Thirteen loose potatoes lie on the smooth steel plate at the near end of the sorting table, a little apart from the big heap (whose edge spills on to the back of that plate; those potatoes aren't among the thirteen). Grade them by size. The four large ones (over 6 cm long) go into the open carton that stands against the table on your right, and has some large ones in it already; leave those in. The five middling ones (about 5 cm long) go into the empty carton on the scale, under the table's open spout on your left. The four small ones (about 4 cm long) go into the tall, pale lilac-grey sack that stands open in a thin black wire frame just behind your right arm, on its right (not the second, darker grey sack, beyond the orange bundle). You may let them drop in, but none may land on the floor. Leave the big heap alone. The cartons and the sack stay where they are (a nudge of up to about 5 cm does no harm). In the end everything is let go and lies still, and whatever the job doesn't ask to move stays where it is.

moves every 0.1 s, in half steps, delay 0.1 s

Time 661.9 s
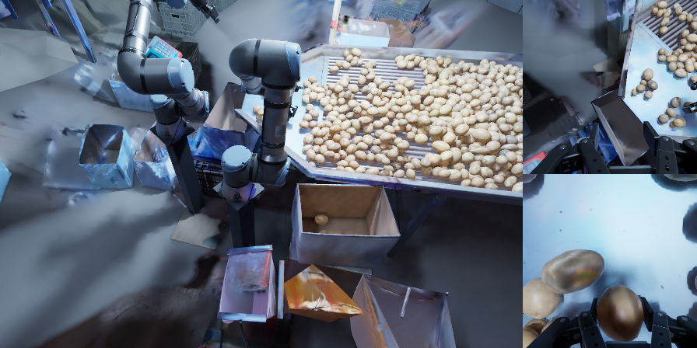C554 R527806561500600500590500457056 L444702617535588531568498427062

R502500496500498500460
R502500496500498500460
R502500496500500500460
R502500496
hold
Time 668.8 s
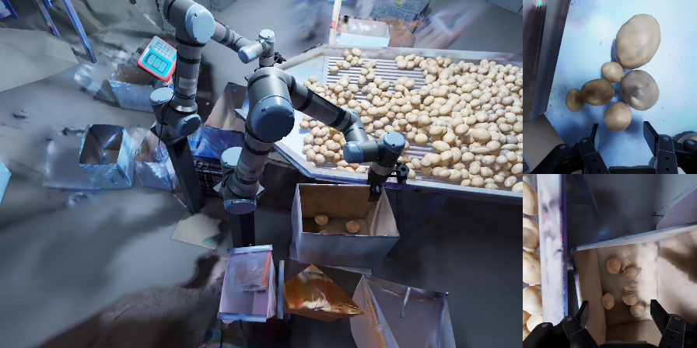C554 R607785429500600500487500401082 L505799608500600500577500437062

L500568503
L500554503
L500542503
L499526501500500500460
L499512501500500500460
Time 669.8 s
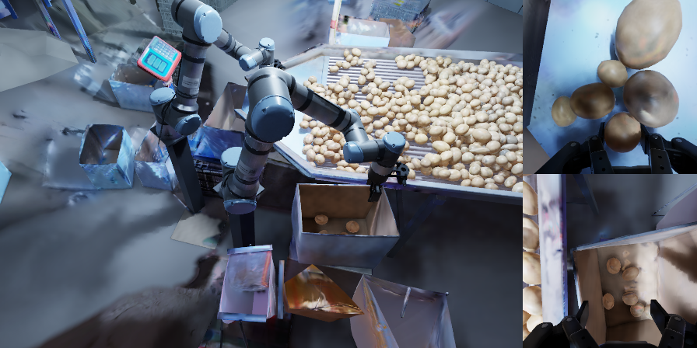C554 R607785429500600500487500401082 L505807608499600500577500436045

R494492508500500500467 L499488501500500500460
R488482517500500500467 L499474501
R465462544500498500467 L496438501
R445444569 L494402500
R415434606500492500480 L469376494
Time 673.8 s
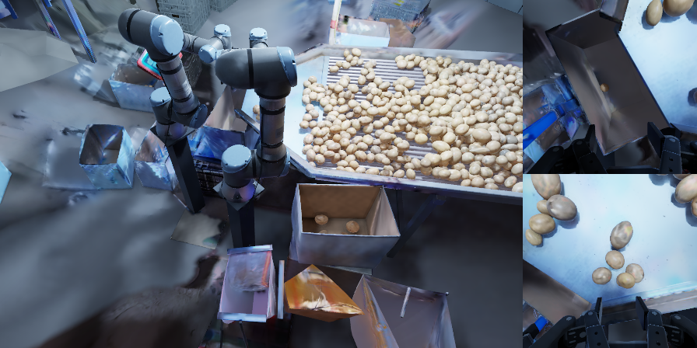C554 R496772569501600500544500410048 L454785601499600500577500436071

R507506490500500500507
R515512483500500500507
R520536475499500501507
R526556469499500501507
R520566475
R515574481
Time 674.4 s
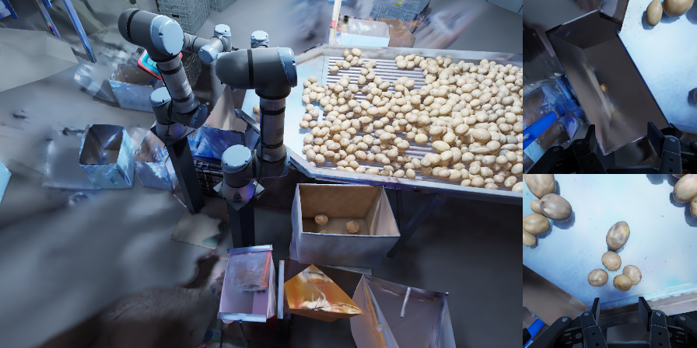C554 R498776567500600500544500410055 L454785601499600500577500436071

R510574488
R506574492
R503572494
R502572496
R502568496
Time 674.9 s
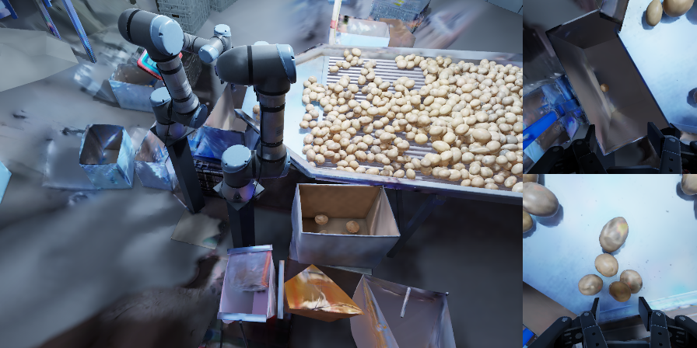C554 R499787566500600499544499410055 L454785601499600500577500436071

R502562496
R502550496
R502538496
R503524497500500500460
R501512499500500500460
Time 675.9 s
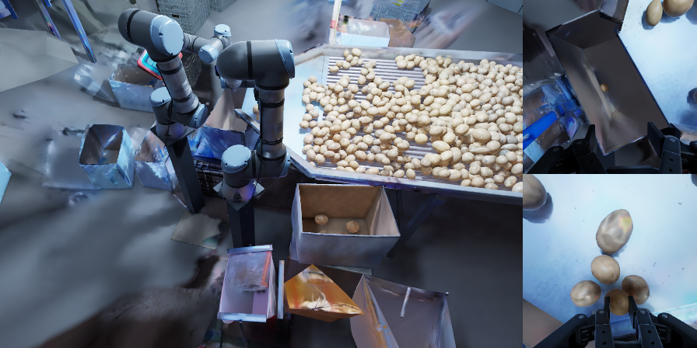C554 R499795566500600500544500410027 L454785601499600500577500436071

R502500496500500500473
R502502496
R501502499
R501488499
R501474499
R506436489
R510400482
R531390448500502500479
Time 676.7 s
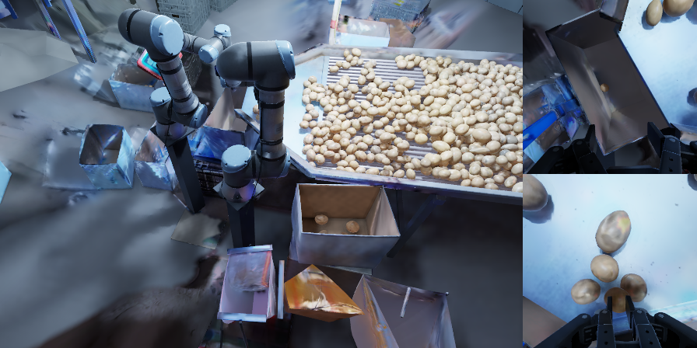C554 R500789565500600499544499410010 L454785601499600500577500436071

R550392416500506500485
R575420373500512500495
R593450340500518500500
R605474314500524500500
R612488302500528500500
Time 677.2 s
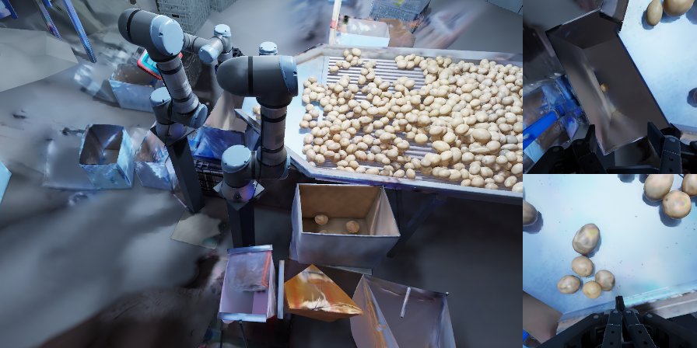C554 R511777546500600499538499407000 L454785601499600500577500436071

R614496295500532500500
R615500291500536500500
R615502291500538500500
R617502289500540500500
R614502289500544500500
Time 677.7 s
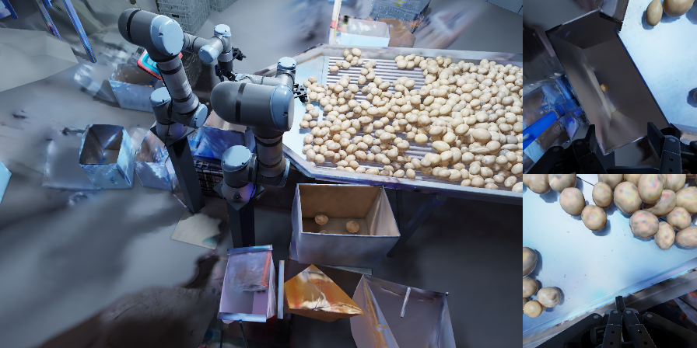C554 R527777518500600500522500402000 L454785601499600500577500436071

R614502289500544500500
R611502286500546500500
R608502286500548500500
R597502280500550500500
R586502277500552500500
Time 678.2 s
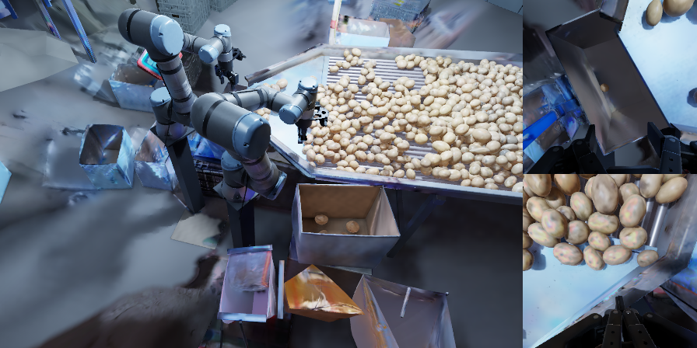C554 R545777487500600500498500400000 L454785601499600500577500436071

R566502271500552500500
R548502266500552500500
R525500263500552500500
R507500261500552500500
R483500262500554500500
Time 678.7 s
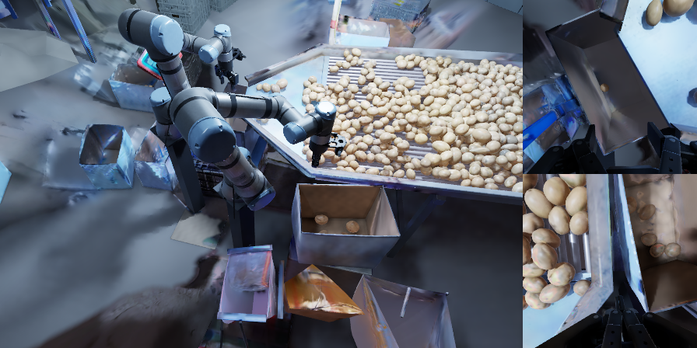C554 R554777449500600500468500405000 L454785601499600500577500436071

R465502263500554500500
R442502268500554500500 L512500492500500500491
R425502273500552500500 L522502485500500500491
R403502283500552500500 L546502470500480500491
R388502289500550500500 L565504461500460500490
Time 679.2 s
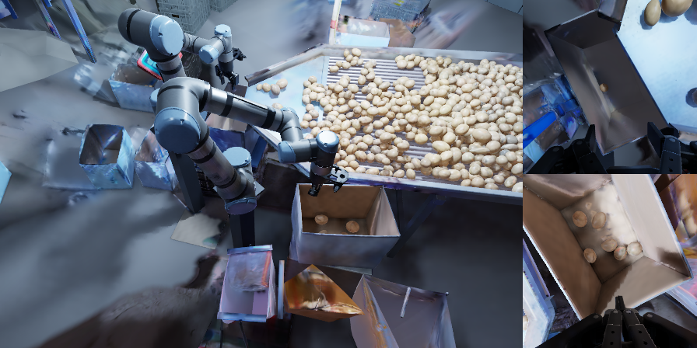C554 R546777414500600500443500418000 L457786600499600500579500438062

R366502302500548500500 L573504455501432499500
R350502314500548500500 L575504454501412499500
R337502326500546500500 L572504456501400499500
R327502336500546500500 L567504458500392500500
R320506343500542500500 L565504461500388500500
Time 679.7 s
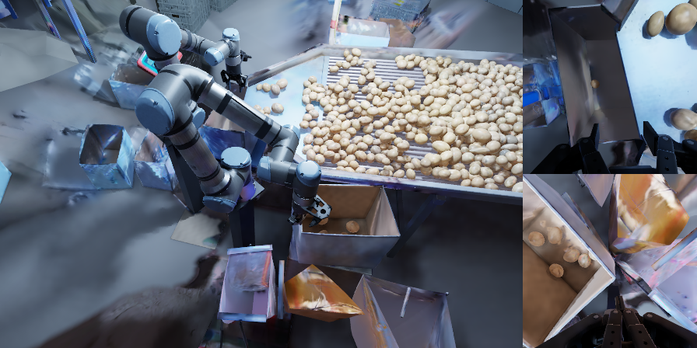C554 R526777388500600500426500432000 L466786594500600500596500473061

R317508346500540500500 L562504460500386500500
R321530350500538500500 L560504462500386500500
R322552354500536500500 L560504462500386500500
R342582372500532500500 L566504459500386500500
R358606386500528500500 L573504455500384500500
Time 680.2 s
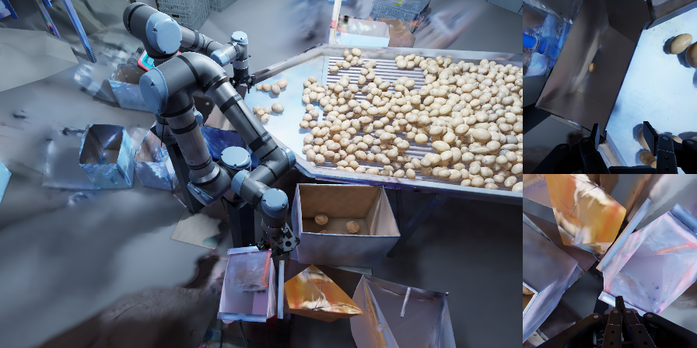C554 R500782365500600500414500449000 L476787587500600500595500532061

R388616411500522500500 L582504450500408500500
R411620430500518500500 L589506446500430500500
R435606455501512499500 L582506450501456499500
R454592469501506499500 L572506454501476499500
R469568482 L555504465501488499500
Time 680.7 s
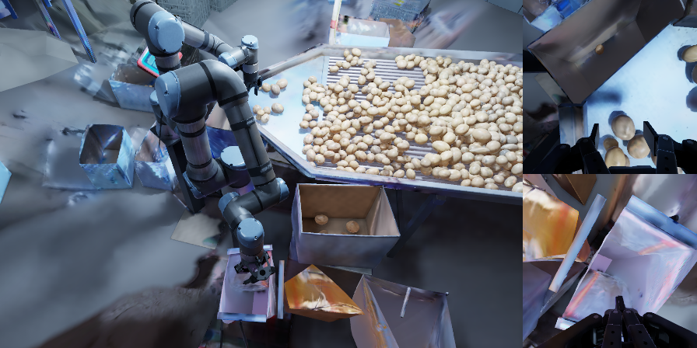C554 R486799353500600500409500458000 L489788579500600500574500567061

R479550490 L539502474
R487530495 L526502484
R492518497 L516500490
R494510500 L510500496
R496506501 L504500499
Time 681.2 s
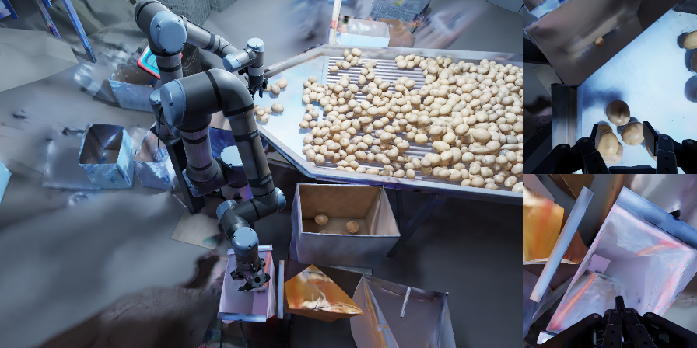C554 R484804351500600500409500458000 L492788577500600500573500568061

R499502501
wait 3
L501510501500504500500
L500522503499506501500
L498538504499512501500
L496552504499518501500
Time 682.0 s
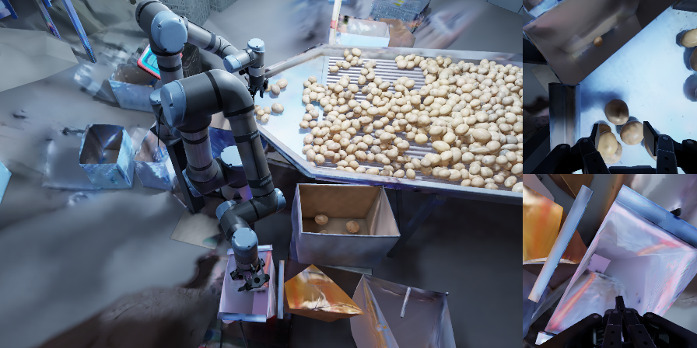C554 R484804352500600501409500458000 L493789577500600500574500567061

L496560504499520501500
L496566504500522500500
L496568501500516500500
L496568501500512500500
L497564500500508500500
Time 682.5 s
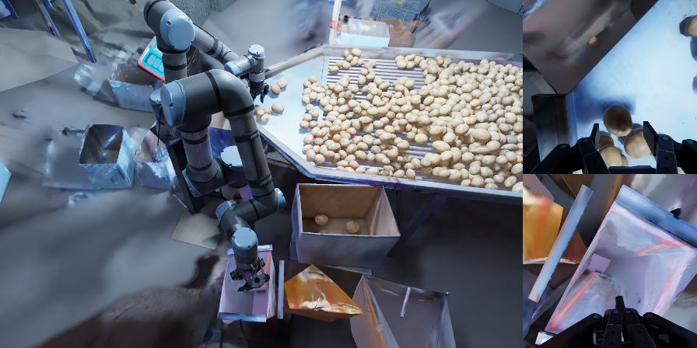C554 R484804352500600501409500458000 L493799578500600500580500559061

L497560500
L497548500
L497536500
L497522500500500500460
L497510500499500501460
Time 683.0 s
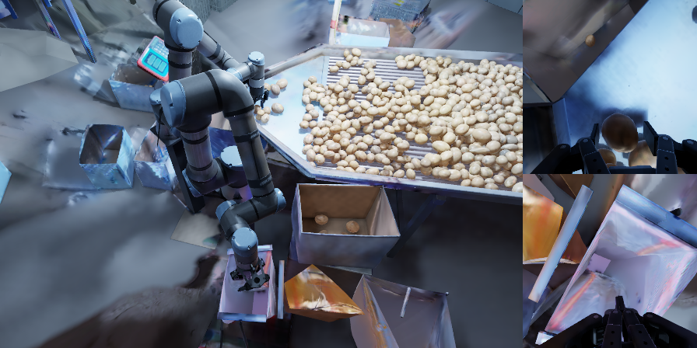C554 R484804352500600501409500458000 L493806578500600500582500558061

L497504500499500501460
hold
L497500500500500500460
L499500501500500500460
L499500501500500500460
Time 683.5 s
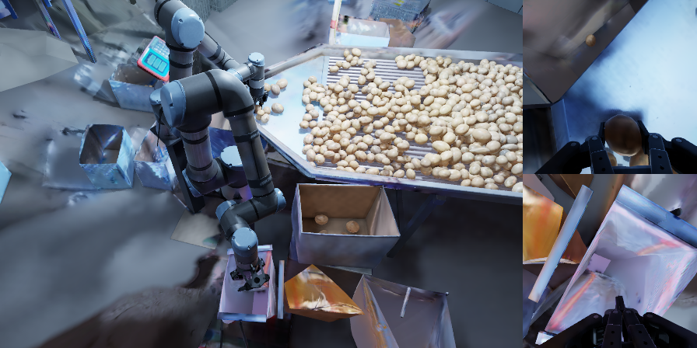C554 R484804352500600501409500458000 L493806578500600500582500558045

R504488504499500501540 L499486501500500500460
R510474510499500501540 L500474500
R529438525500498500540 L497436500
R546406542500498500540 L499404501
R576378568500494500539 L481368509
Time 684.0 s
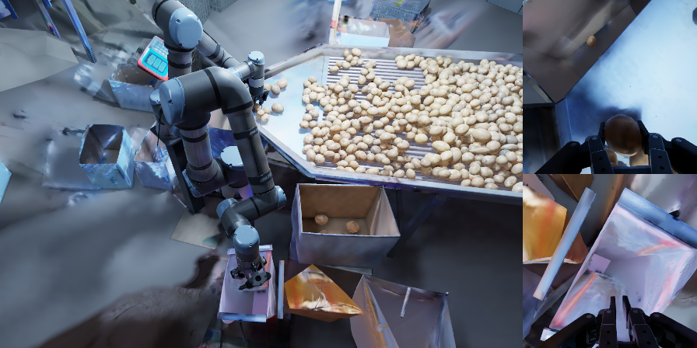C554 R487798354500600500409500458034 L492800578499600500582501558045

R601360589500492500525 L466344519
R627372613500488500512 L433360537
R648388632500486500512 L404382553
R663422645500484500500 L372434569
R672450654500484500500 L348480581
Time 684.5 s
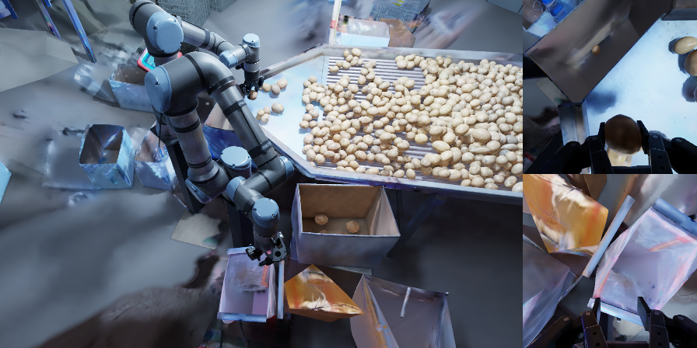C554 R504781368500600500412500453053 L483782583500600500582500558045

R676472661500482500500 L350530580
R676488667501482501500 L358566574
R668496677501480501500 L384584561
R661500683501478501500 L407590547
R644500697500478500500 L433582534
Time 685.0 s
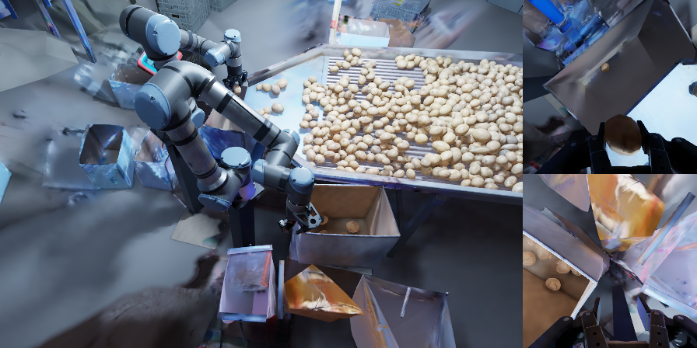C554 R531777392500600500417500445053 L463789594500600500582500558045

R631500707500478500500 L451572524
R608502720500478500500 L468554516
R591502728500476500500 L480540511
R568502736500476500500 L489524505500500500526
R549502740500476500500 L494514503500500500526
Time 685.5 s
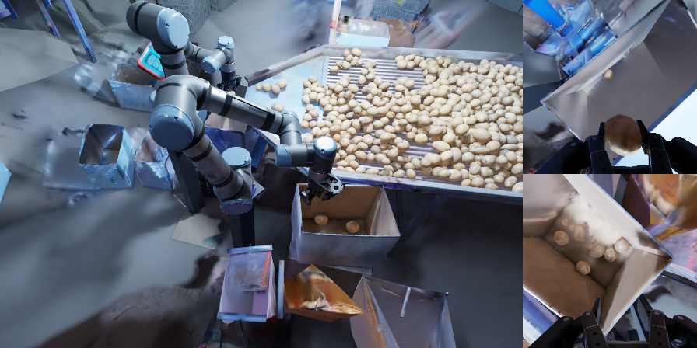C554 R551777428500600500425500434053 L457798597500600500582500558045

R525502744500476500500 L496506501500500500526
R507502745500476500500 L497504500500500500526
R480502743500476500500 L499488501500500500523
R460502742500476500500 L499476501500500500505
R435502736499476501500 L497448506
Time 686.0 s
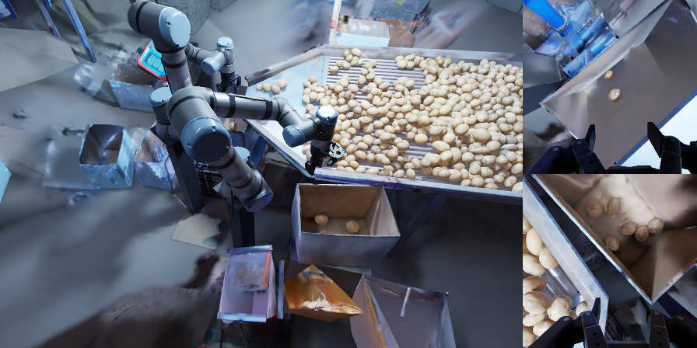C554 R553777461500600500433500426053 L456799597500600499582501558071

R415504730499476501500 L495424513
R398504724499478501500 L494420517
R386504719500478500500 L492424518
R379502715500480500500 L492442518
R376502715500480500500 L494458517
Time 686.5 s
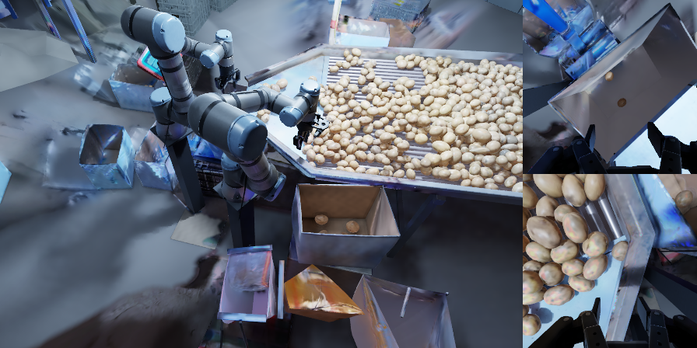C554 R538777499500600500443500418053 L455788600500600499582501558071

R373502715500480500500 L495474513
R372502713500480500500 L497484508
R372502713500482500500 L498490504
R372502713500484500500 L500494503
R376502706500486500500 L501496501
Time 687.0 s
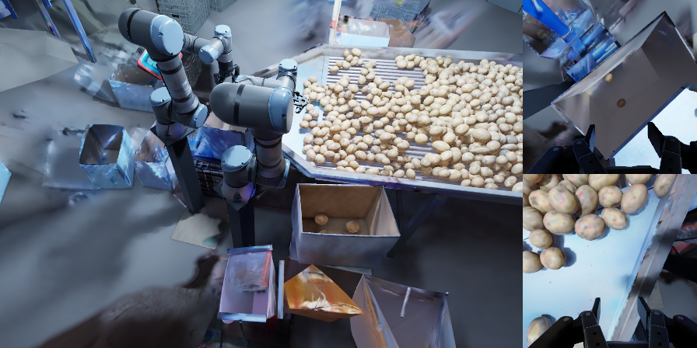C554 R519777532500600500451500413053 L455785601500600500582501558071

R381502699500488500500
R393504677500490500500
R404504658500492500500
R423504625
R438502600
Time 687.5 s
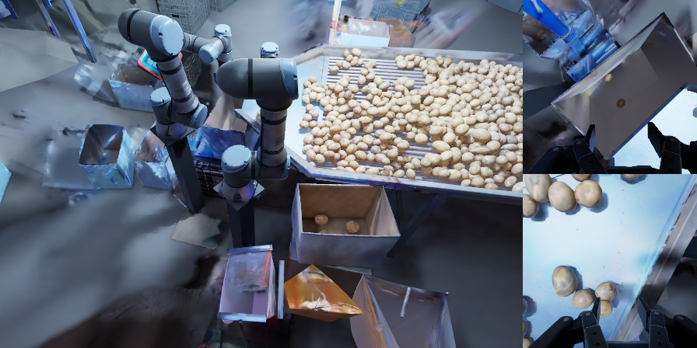C554 R505778556500600500455500411053 L455785601500600500582500558071

R457502571
R471502550
R482502531
R488502517
R494502508
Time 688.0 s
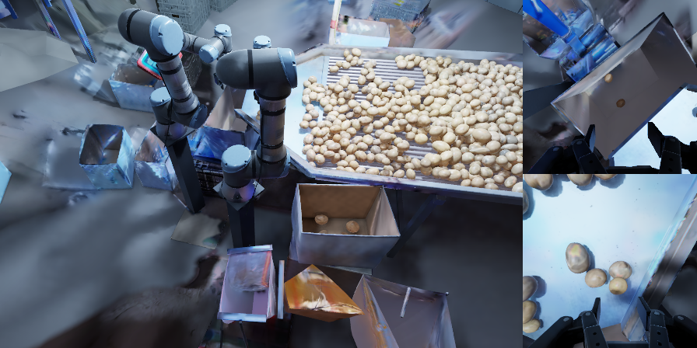C554 R500778565500600500456500410053 L455785601500600500582500558071

R496502504
hold
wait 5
R493512496500486500500
R485524493500472500500
R482546492500452500500
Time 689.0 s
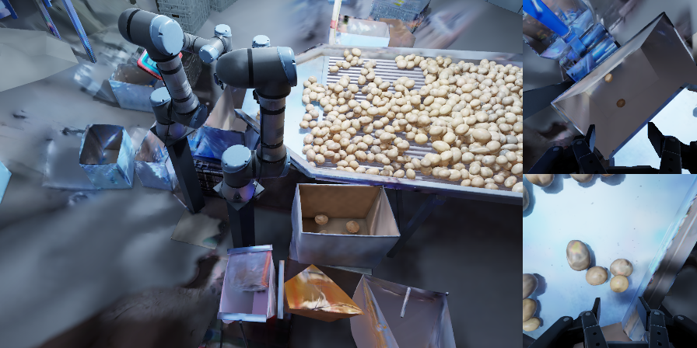C554 R499778566500600500458500409053 L455785601500600500582500558071

R482564492500438500500
R486576494500448500500
R492580494500462500500
R496582496500478500500
R497582497500490500500
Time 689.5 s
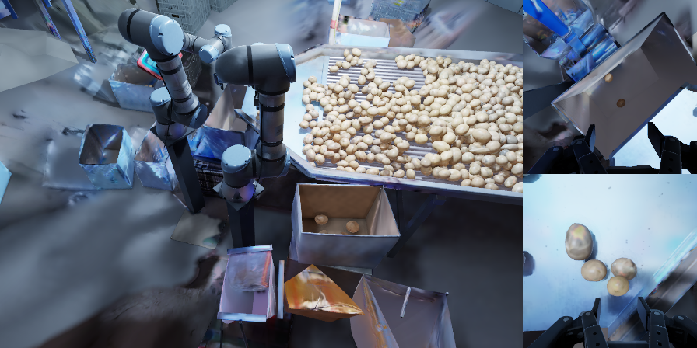C554 R497788565500600500482500402053 L455785601500600500582500558071

R500578497
R500574497
R500560497
R500548497
R500530497500498500460
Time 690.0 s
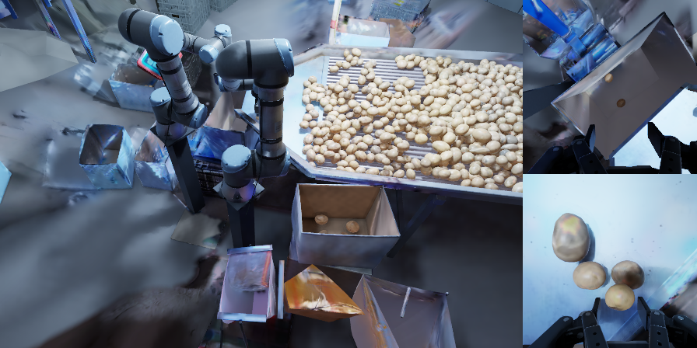C554 R496799565500600500483500401053 L455785601500600500582500558071

R500514497500498500460
R500506497500498500460
hold
R501500499500500500461
R500500500500500500463
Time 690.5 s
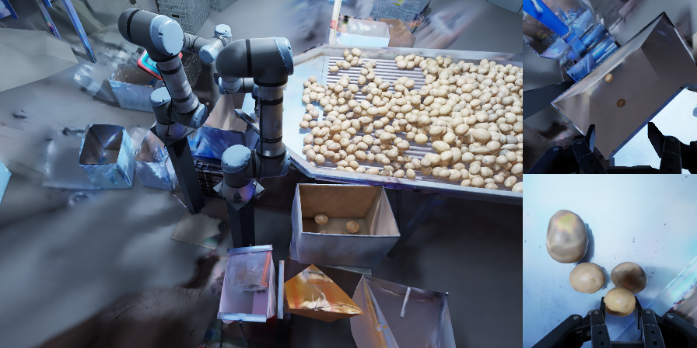C554 R496801565500600500484500401037 L455785601500600500582500558071

R500500500500500500463
R500486500500500500463
R500472500
R503430494
R506392492
R525370462500502500490
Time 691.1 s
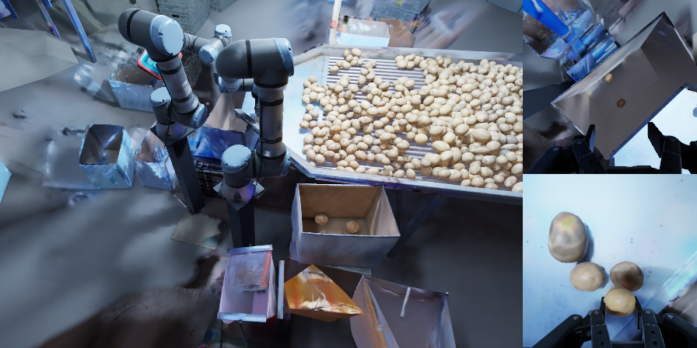C554 R496796564500600500484500401037 L455785601500600500582500558071

R544358433500504500490
R571384389500510500490
R593414354500512500490
R607448326500516500490
R616472309500518500490
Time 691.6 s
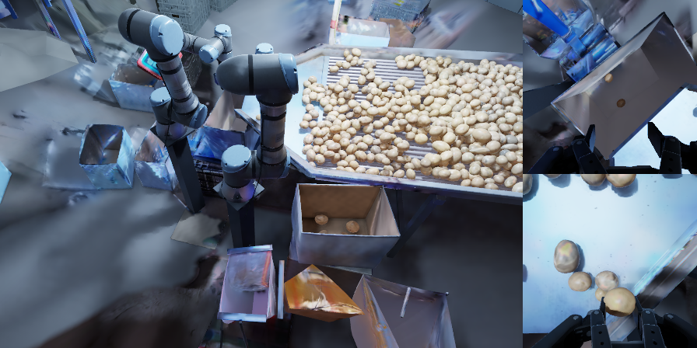C554 R508778547500600500480500402037 L455785601500600500582500558071

R622488301500522500490
R624494296500522500490
R625498295500524500490
R624500294500526500490
R624500294500528500490
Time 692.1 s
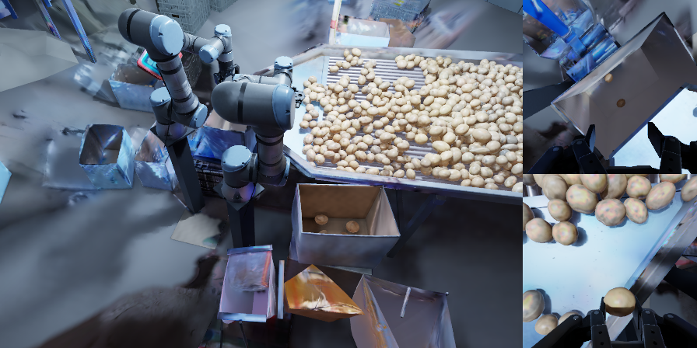C554 R525777520500600500470500405037 L455785601500600500582500558071

R622500292500528500490
R618500291500530500490
R614500289500530500490
R603500283500530500490
R593500279501530501490
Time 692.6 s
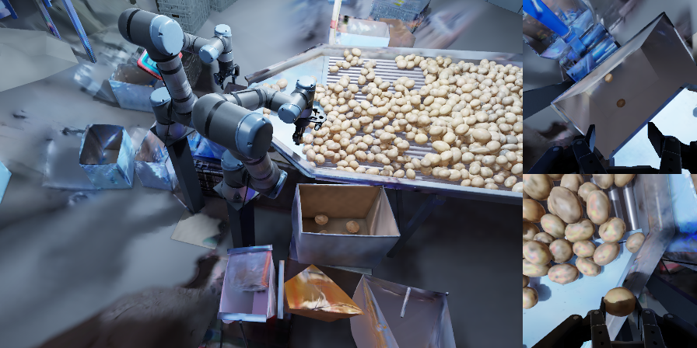C554 R543777489500600500456500410037 L455785601500600500582500558071

R573500273501532501490
R556500267501532501490
R534500263500532500490
R516500261500532500490
R491500262500534500490
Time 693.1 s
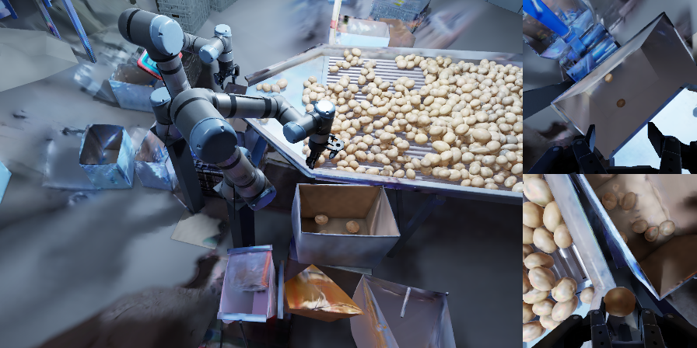C554 R553777450500600500440500420037 L455785601500600500582500558071

R472500262500534500490
R449500267500534500490
R430500271500532500490
R406500280500532500490 L513500493500500500490
R389500288500530500490 L527502485500500500490
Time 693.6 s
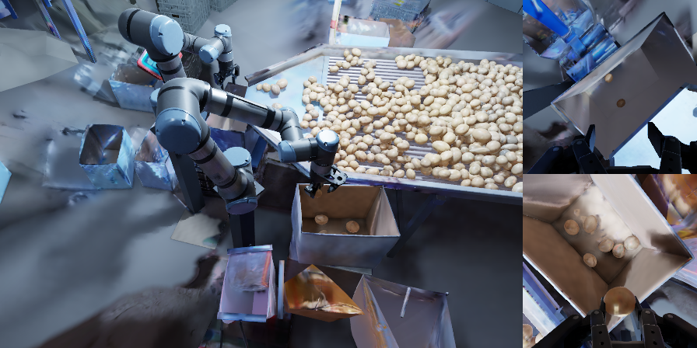C554 R547777419500600500429500430037 L455785601500600500582500558071

R369500299500530500490 L560504467500522500490
R355500310500530500490 L589506451500544500490
R339500322500528500490 L605506442500572500500
R327500330500528500490 L612506438500594500500
R321502339500526500490 L610508439500608500500
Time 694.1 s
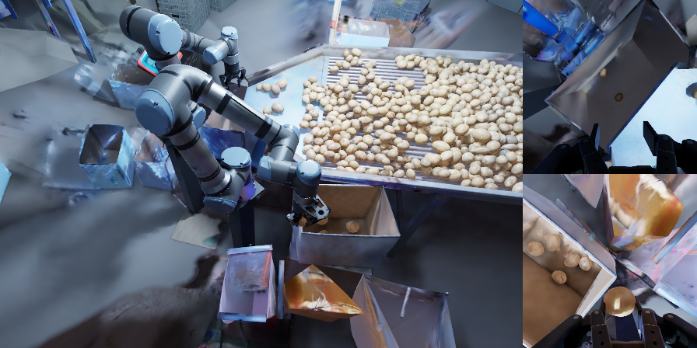C554 R527777389500600500419500442037 L466786595500600500592500540061

R318506341500526500490 L608508439499616501500
R321526347500524500490 L605508442499620501500
R322548351500522500490 L605508442499622501500
R340578367500520500490 L610508439500624500500
R357604382500518500490 L616508436500624500500
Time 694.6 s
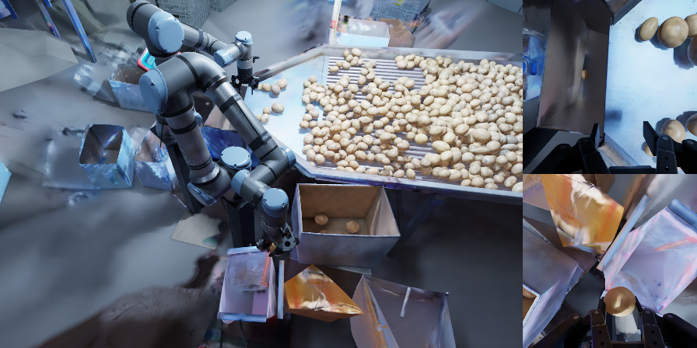C554 R498783364500600500412500453037 L484787586499600500596501473061

R386616407500514500490 L620508432500602500500
R410620426500512500490 L622508431500580500500
R435606449500508500490 L608508439500552500500
R453592465 L592508448500532500500
R469568479 L567506461500516500500
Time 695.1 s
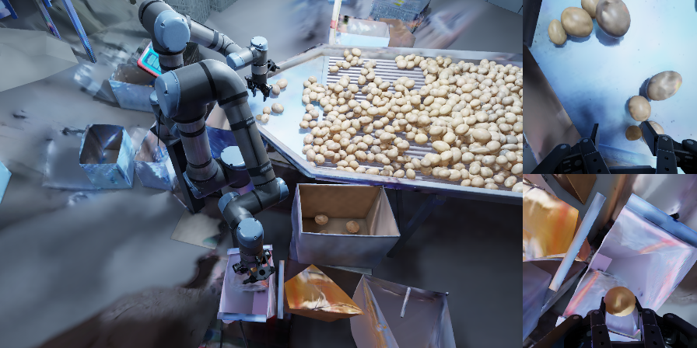C554 R486798353500600500409500458037 L499787578500600500579500439061

R479548487 L547504471499508501500
R487530493 L529504481
R493518496 L516504488
R496510498 L507504493
R499504499 L504502496
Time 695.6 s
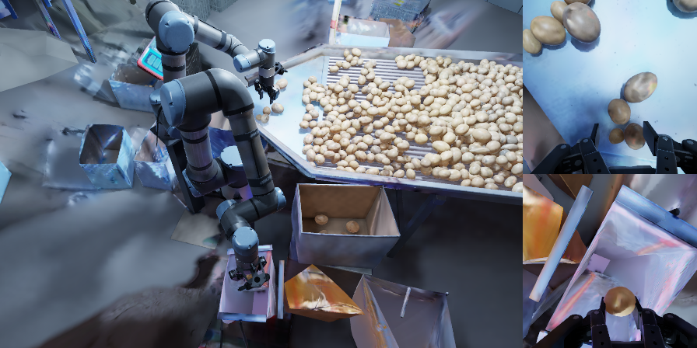C554 R484804352500600500409500458037 L505788574500600500577500436061

L502502496
hold
hold
hold
hold
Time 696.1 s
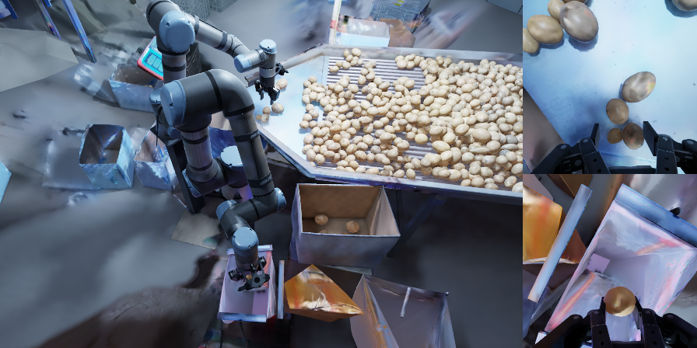C554 R483804352500600500409500458037 L505788574499600500577500436061

hold
R500500500500500500526 L500512503
R500500500500500500526 L500524503
R500500500500500500526 L500540503
R500500500500500500526 L498554504
R500500500500500500521 L498562504
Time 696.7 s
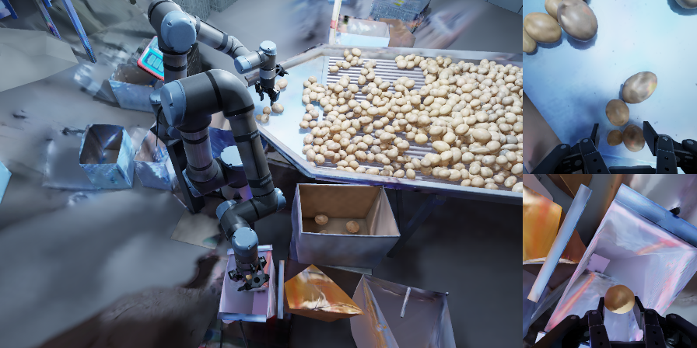C554 R483804352500600500409500458056 L505791574499600500577500436061

R500500500500500500507 L498568504
L500570503
L500572503
L500566503
L499562501
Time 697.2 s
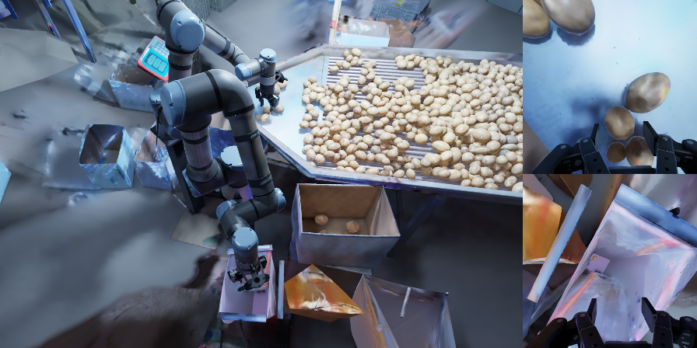C554 R483804352500600500409500458062 L505801574499600500577500436061

L499550501
L499538501
L499522501501500499460
L499510501501500499460
L499504501500500500460
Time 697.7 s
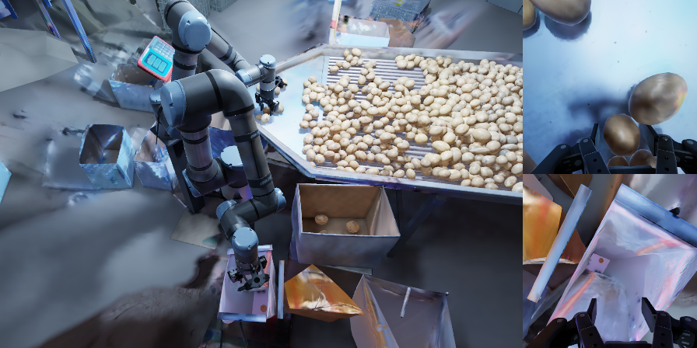C554 R483804352500600500409500458062 L505807574499600500577500436054

hold
L500500503500500500460
L500500503500500500460
L500500503500500500460
R504486504 L500486503500500500460
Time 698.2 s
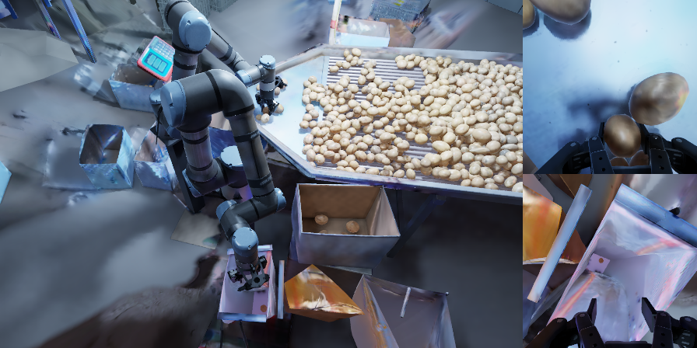C554 R483804352500600500409500458062 L505808574499600500577500436045

R511474509 L500474503
R528438523500498500500 L494436503
R546408536500494500500 L491400505
R574380560500490500500 L464380518
R597362582500488500500 L437368530
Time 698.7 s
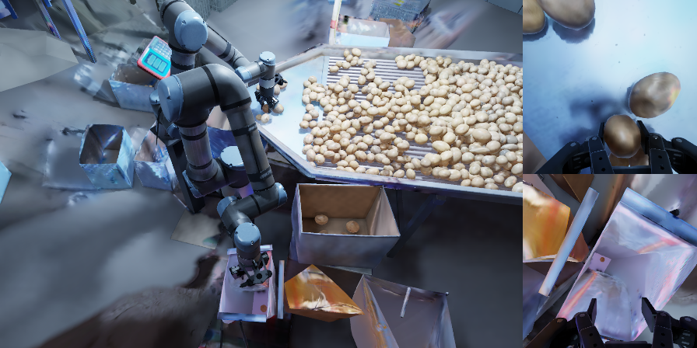C554 R487796355499600501410500457062 L504800575499600499577500436045

R623372606499484499500 L393392550
R643386624499482499500 L356420566
R659418638499480499500 L327458579
R668444647500478500500 L311488586
R672468654500476500500 L316516585
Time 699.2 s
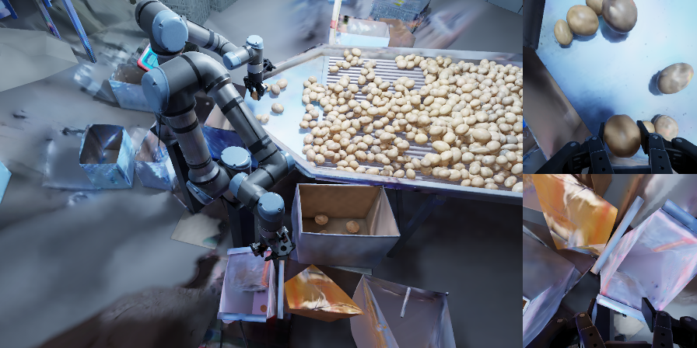C554 R508779371500600500414500450062 L485787584499600500577500436045

R674484660500476500500 L324536579
R669492668500474500500 L353552566
R661498675500474500500 L376560555
R648500687500472500500 L407558542
R635500697500470500500 L431554529
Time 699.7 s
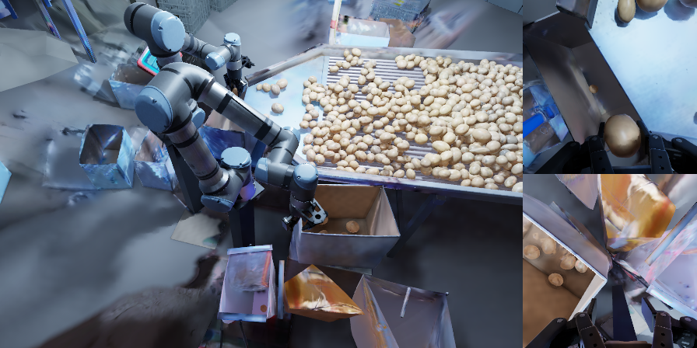C554 R536777399500600500422500438062 L461794595499600499577500436045

R615502708500470500500 L453542520
R600502717500470500500 L469532513
R577502725500470500500 L481520507501500501526
R561500732500468500500 L490512504501500501526
R537500736500468500500 L494506503501500501526
